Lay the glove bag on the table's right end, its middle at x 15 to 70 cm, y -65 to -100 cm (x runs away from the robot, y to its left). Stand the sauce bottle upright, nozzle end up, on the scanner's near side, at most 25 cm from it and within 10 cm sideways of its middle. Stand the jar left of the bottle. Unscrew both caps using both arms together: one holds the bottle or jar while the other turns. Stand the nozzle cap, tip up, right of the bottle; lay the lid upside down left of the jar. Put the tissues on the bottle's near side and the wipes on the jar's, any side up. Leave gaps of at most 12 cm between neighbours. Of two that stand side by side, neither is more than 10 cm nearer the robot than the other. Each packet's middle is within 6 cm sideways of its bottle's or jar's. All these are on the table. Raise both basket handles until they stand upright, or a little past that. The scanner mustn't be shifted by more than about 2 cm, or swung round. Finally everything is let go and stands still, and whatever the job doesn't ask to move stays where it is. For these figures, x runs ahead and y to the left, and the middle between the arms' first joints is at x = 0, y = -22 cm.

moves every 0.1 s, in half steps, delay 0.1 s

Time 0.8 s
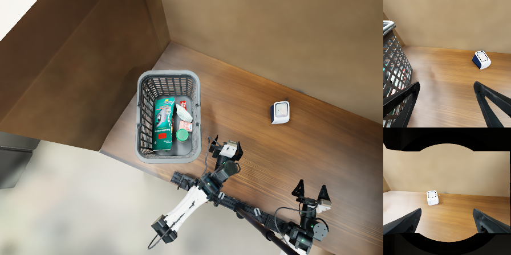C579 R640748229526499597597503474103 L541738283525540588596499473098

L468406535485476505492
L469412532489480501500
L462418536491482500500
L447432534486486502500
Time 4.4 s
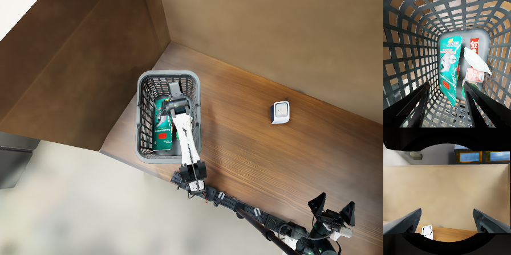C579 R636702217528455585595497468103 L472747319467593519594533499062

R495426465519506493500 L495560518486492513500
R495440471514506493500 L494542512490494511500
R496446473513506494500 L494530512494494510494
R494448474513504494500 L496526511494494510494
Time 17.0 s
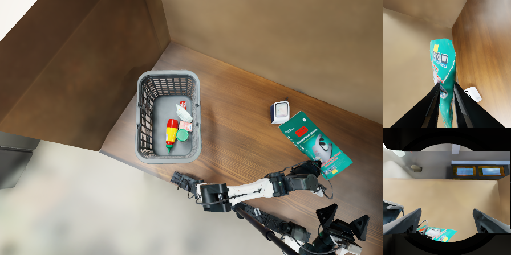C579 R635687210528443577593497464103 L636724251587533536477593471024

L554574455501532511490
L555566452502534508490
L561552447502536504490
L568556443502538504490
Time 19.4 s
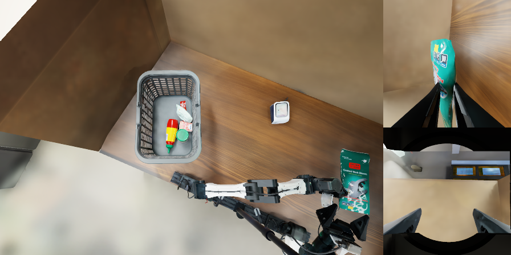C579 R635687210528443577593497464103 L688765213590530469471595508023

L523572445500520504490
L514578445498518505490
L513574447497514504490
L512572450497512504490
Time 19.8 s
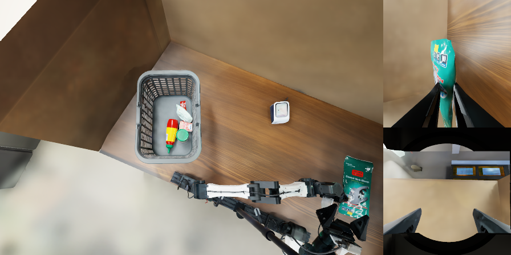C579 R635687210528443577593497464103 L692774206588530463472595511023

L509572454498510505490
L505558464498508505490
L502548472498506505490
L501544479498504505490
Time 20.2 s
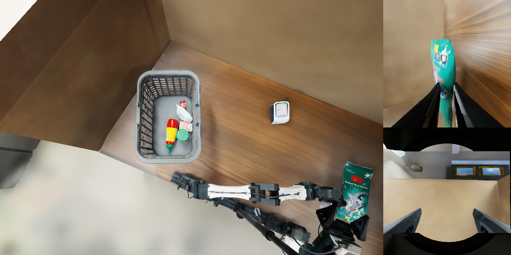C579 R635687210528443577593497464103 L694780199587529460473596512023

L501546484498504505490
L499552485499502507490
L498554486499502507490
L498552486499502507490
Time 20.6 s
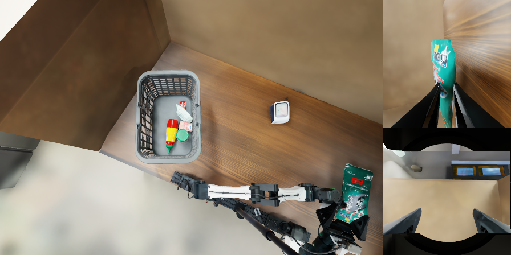C579 R635687210528443577593497464103 L694782197587529460474596512023

L499546483498502505490
L499542485498502505490
L499538489498502505490
L497534495498502505490
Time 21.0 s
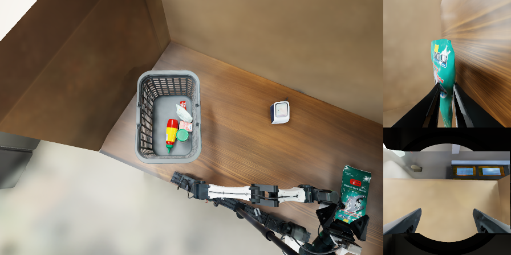C579 R635687210528443577593497464103 L695784195587529460474596513023

L496532497498502505490
L496532497499502507490
L496532497497502508490
L495532498497502508490
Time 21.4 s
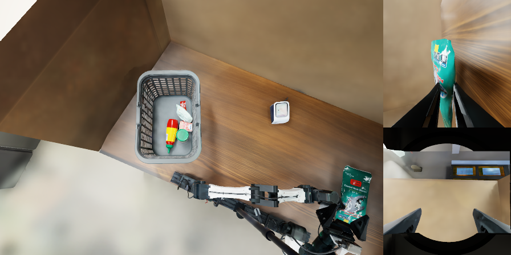C579 R635687210528443577593497464103 L695784195587529460474596513023

L495532498498502505490
L495524498498502505490
L496516497
L496508497
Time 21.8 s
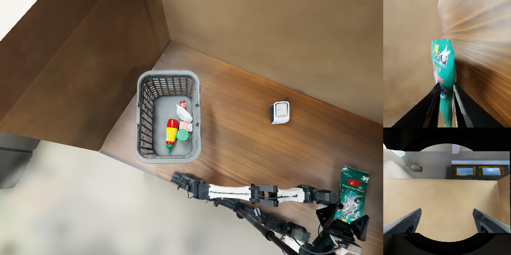C579 R635687210528443577593497464103 L695788195586531460472595513023

hold
hold
hold
hold
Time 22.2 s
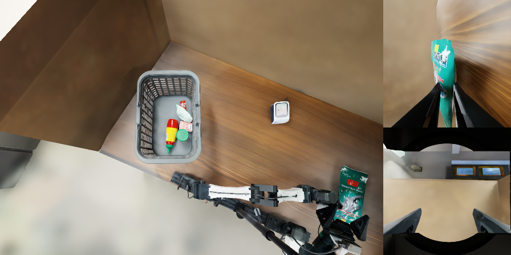C579 R635687210528443577593497464103 L694789195586531459471595512023

hold
hold
L501498502500500500536
L501498502500500500536
L500498500500500500526
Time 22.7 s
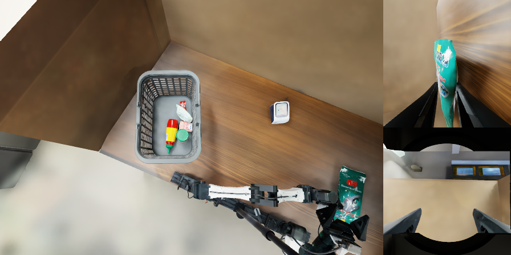C579 R635687210528443577593497464103 L694789195586531459471595512057

hold
hold
hold
hold
L493496503504500509500
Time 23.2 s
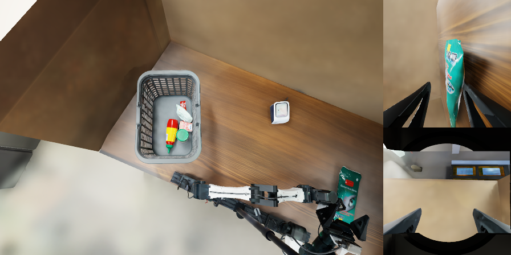C579 R635687210528443577593497464103 L694789195586531459471595512058

L484496508509500518500
L474482515515500526500
L466468521522500532500
L456466529524500533500
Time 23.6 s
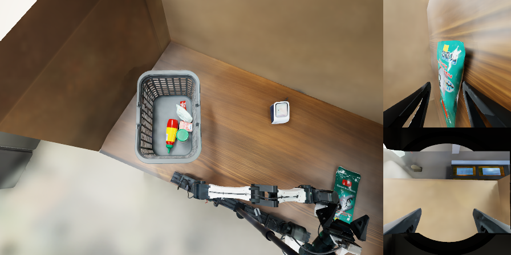C579 R635687210528443577593497464103 L689793195576550460452586517058

L455466535527500529500
L458450551514492520500
L465434567502484513500
L470430572494482507500
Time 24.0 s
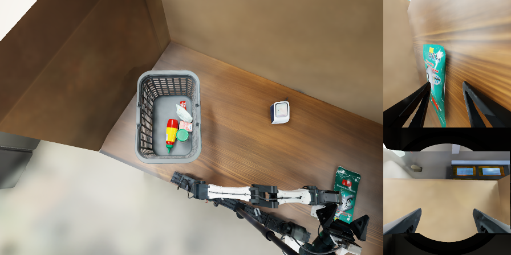C579 R635687210528443577593497464103 L679793198565567464436574522058

L468420577486474504500
L459420572481470502500
L458426557480472500500
L453426555478470501500
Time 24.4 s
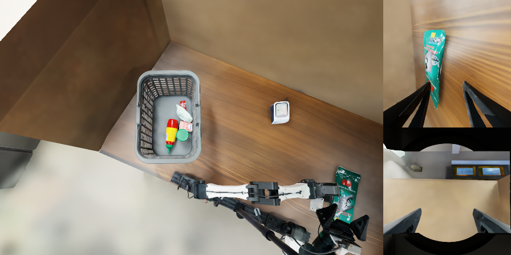C579 R635687210528443577593497464103 L673786210566568468431572508058

L448428553478468500500
L449434551478470500500
L445432552479468499500
L441432552479464497500
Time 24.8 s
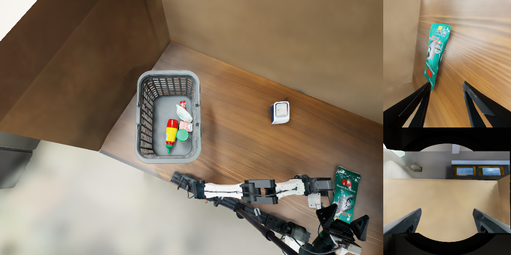C579 R635687210528443577593497464103 L665779217570566471429570490058

L443438549481466498500
L442436550481464498505
L439438553482462495505
L443444549485464496500
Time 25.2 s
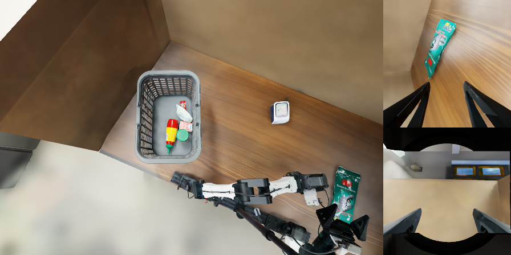C579 R635687210528443577593497464103 L655773222574563476432568472063

L440444551484462494500
L436444552482460495500
L441452548485464496500
L440446551484462494500
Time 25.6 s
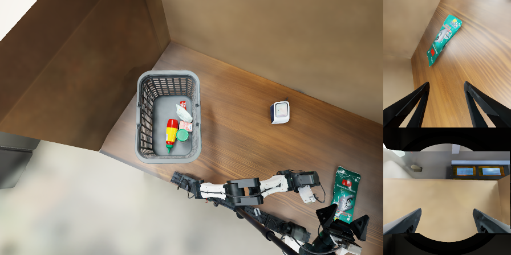C579 R635687210528443577593497464103 L646767228577561483439565455063

L435446549483458492500
L439452544486462493500
L440450546483462492500
L439456544484464494500
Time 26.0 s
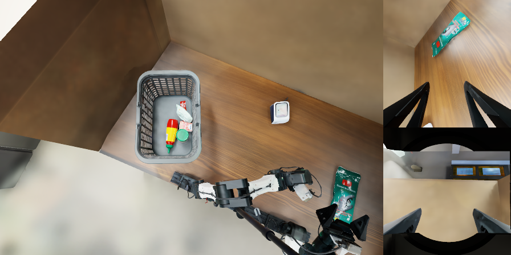C579 R635687210528443577593497464103 L637760233580559491449561440063

L439460544484464494500
L458468533490472494500
L463474529491476495500
L464482526492478497500
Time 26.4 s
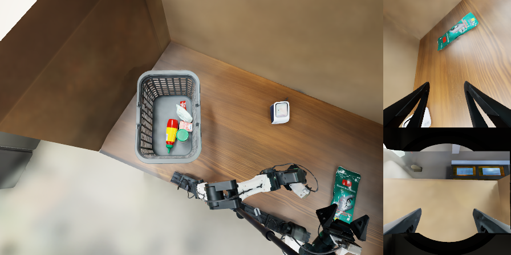C579 R635687210528443577593497464103 L630756236582557497458557430063

L462480527494480496500
L464480526494480496500
L467482524495482498500
L471488523496484500500
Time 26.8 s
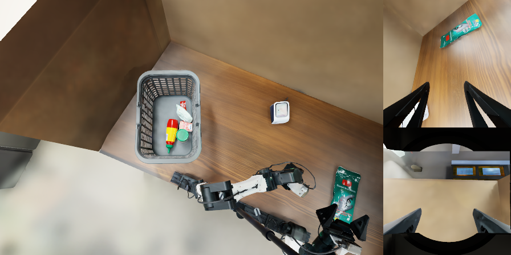C579 R635687210528443577593497464103 L626753238583555501464555424063

L471490523497486499500
L470492521497486499500
L470490521497486499500
L475492518500488500500
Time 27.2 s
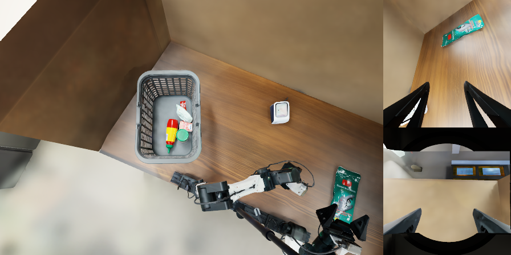C579 R635687210528443577593497464103 L624752240583555503468553421063

L479494517500490500500
L481500516503492501500
L482500513503494501500
L483500515503494501500
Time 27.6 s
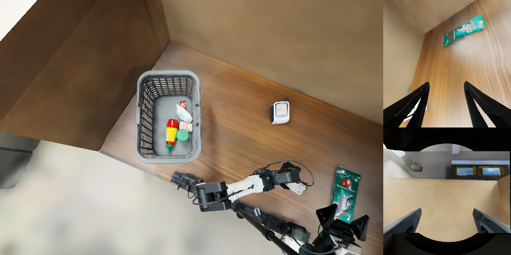C579 R635687210528443577593497464103 L623751240583555504469552421063

L484498514503494501500
L488496512
L494498505
L496502502
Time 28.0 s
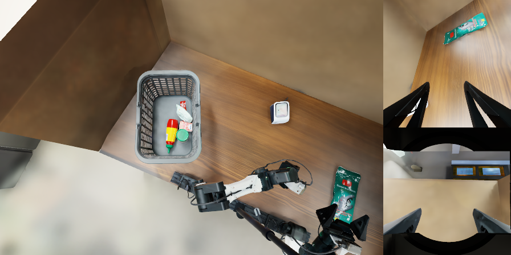C579 R635687210528443577593497464103 L622751242583555506471553420063

L498502501
hold
hold
hold
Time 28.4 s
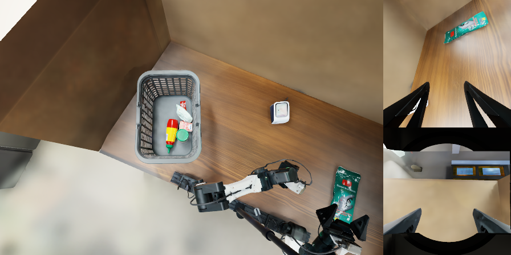C579 R635687210528443577593497464103 L621751242583556507471553420063

L474488510492490497500
L449474519485478496500
L449470522484474494500
L448464525481470493505
L439474529476468496505
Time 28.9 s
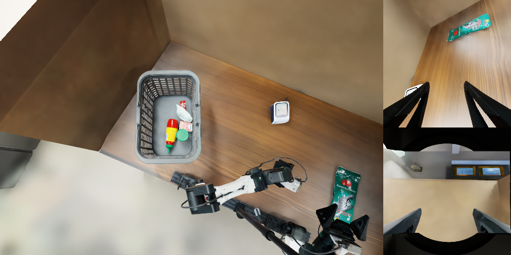C579 R635687210528443577593497464103 L613746244583554512481548414066

L446482526479470497500
L447474527480468494500
L440478528478466495500
L447482527480470496500
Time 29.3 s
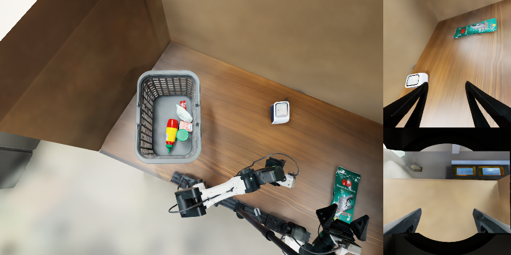C579 R635687210528443577593497464103 L602742249581555519496538408068

L445478528480470494500
L439482531478468495500
L448484527480470496500
L448480527480470496500
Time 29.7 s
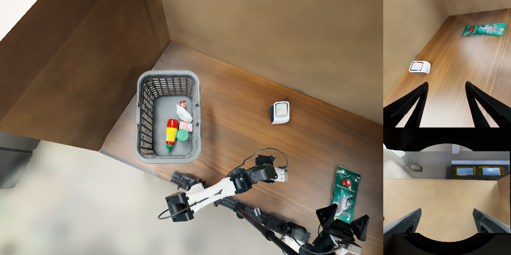C579 R635687210528443577593497464103 L591738254579556527512529405068

L441480530479468497500
L449476528482470495500
L450462530484468490500
L447458532484466490500
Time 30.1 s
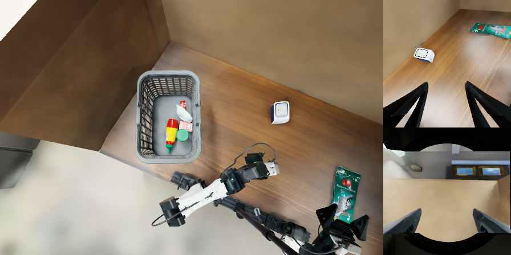C579 R635687210528443577593497464103 L580738257572561533527519406068

L455454530486470489500
L454444533487468486505
L447446534486466489505
L456450529489472490500
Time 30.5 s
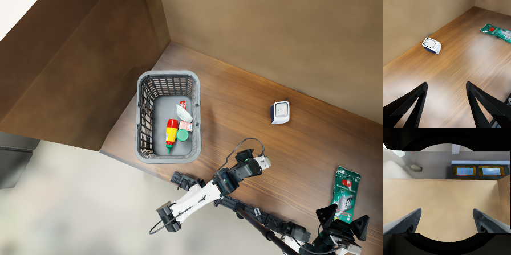C579 R635687210528443577593497464103 L568735262565564541545510411072

L455446530490470487500
L447448532488468488500
L457452527490474489500
L458448524490474487500
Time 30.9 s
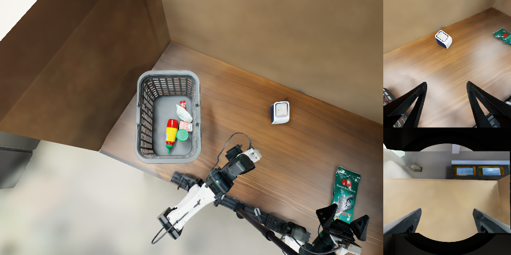C579 R635687210528443577593497464103 L557731267558566549562504421072

L452450525486470489500
L462454522490476489500
L462452522490474487500
L451456523486470489500
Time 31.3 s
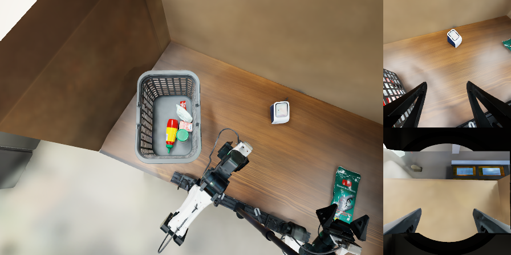C579 R635687210528443577593497464103 L548727270550569553574497433072

L466460521490476489500
L465458523490476487500
L454462524486470489500
L443456529485464487505
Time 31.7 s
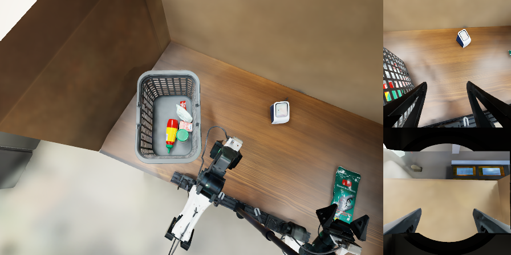C579 R635687210528443577593497464103 L537723273541572556586490450072

L443454529484462485505
L443458529483462484500
L444462531483462484500
L446468530485462483500
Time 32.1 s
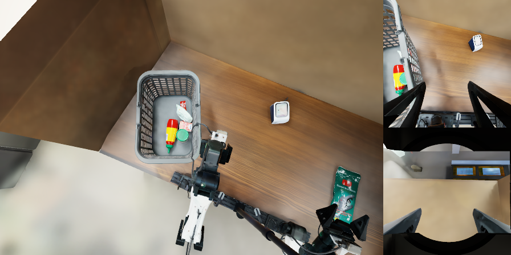C579 R635687210528443577593497464103 L524719276529577557595481476077

L446470530486462484500
L445476528486462484500
L443480529486462484500
L443488529484462485500
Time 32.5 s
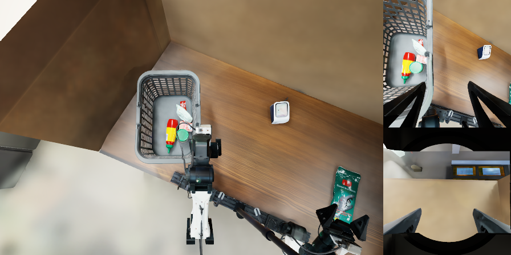C579 R635687210528443577593497464103 L512717279520581555597475503077

L443492529484462485500
L443500529484460485500
L443506529482460486500
L445514528481460487505
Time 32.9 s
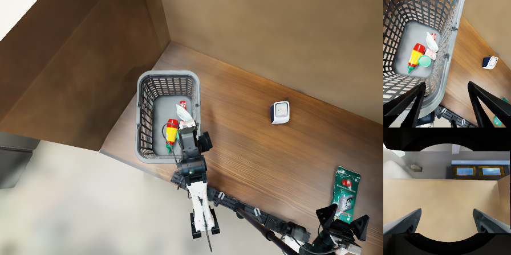C579 R635687210528443577593497464103 L502718281512586549591471528077

L442520527481458487505
L442528527480458490500
L443532525477456493500
L449540524475456494500
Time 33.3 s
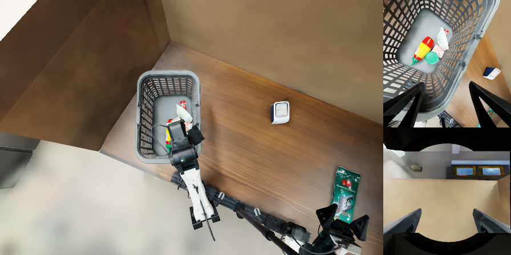C579 R635687210528443577593497464103 L493724284508592539580471552081

L450548526473456495500
L457558525473456495500
L461568525471454494500
L471580523469454495500
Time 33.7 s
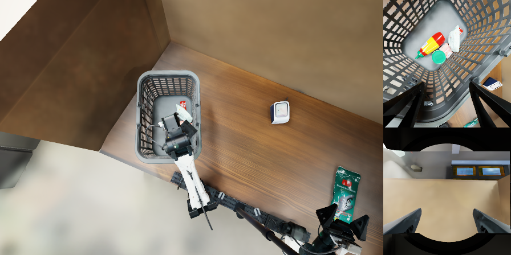C579 R635687210528443577593497464103 L487732286505596527566477571081

L478590524468454498500
L486568518475466499500
L494562516478472501500
L503556516483476501500
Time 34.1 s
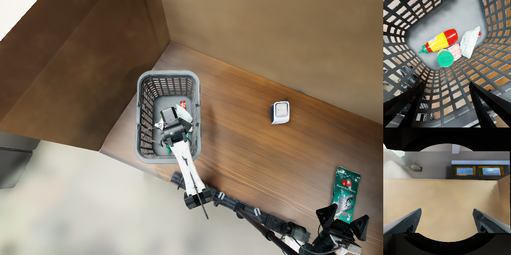C579 R635687210528443577593497464103 L485742288502599514550487586081

L506562517482478500500
L505558515482480500500
L503542512487488502500
L505536511489490501505
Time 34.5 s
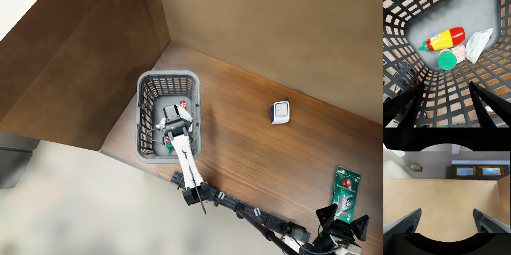C579 R635687210528443577593497464103 L485749288502600507540493591081

L505532511490492502505
L508536512490494502500
L508536512489494501500
L507534510489494501500
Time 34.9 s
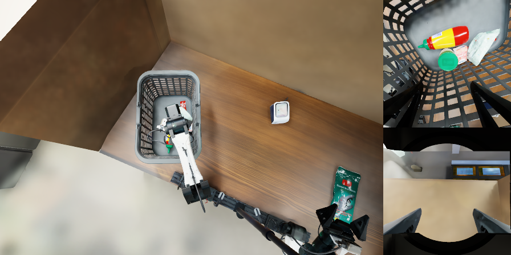C579 R635687210528443577593497464103 L486752288501600504536496593086

L505534511489494501500
L505534511492496502500
L505528511492498502500
L504522509494500501500
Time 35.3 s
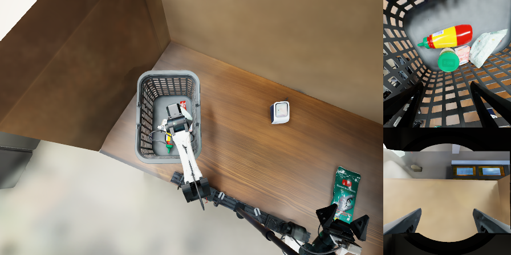C579 R635687210528443577593497464103 L487754289501600502533498594086

L502518510
L502518508
L502518508495504503500
L502518510494504501500
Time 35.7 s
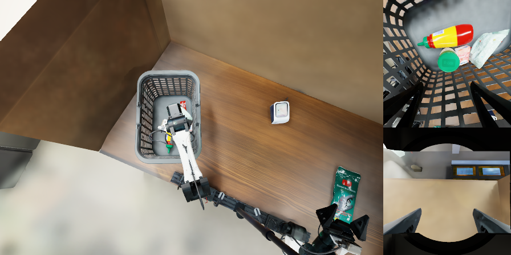C579 R635687210528443577593497464103 L487755289501600501533499595086

L503514507
L501508506
hold
hold
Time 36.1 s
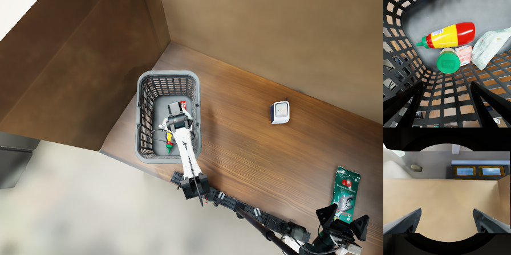C579 R635687210528443577593497464103 L487757289501600498534501594086

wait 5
L495516504
L492538506
L491556500
L493562490495500498500
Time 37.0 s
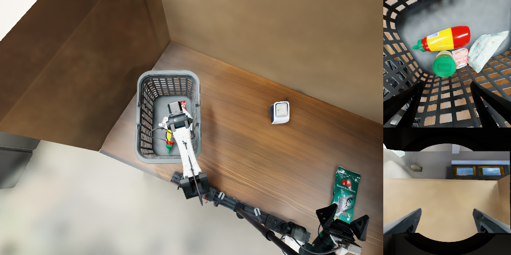C579 R635687210528443577593497464103 L487761292500600502534498594086

L497560488
L498556486
L497554484493500499500
L497552484493500499500
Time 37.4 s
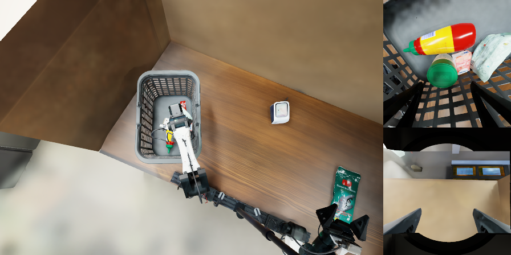C579 R635687210528443577593497464103 L487770293500600502534498594086

L497536484495500498500
L497520484
L496510486
L495508489
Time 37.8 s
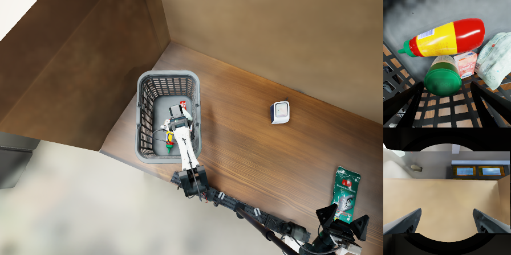C579 R635687210528443577593497464103 L487774292500600501534499594086

L496508486497500499460
L496508486497500499460
L496504491497500499460
L498504492497500499460
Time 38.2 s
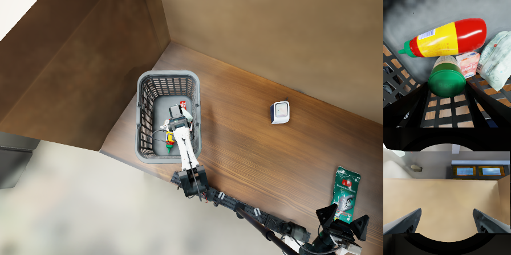C579 R635687210528443577593497464103 L486774292500600500534500594066

L498504492497500499460
L498474492500500500490
L499444494504500503490
L497440499506498504490
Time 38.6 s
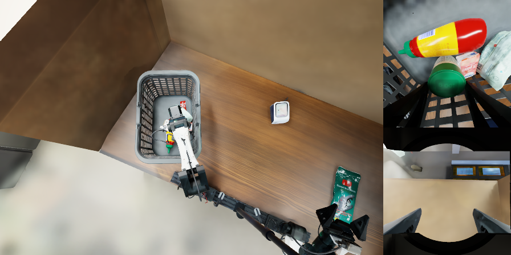C579 R635687210528443577593497464103 L487774290502600497534502594066

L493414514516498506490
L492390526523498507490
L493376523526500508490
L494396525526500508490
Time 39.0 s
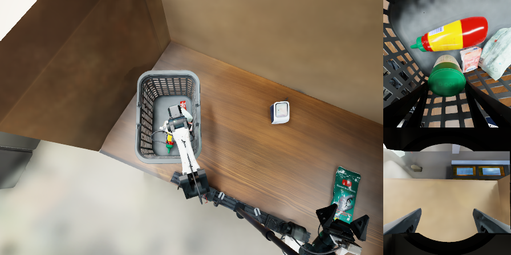C579 R635687210528443577593497464103 L486763289501600499534500594032

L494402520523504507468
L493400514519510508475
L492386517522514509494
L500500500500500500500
